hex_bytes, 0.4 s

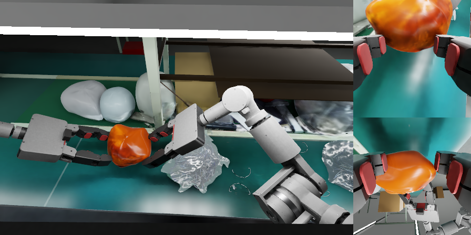R -118 644 412, -71 70 3, -6 -2 -100, 106. L -311 641 421, 72 65 22, 28 1 -96, 106. Base. Head 0 46. Camera 774, 0 72 69, 100 0 0

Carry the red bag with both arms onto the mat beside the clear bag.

87D7C1BCB7E481C7C700043F7328538158037D60007FD80780D800800
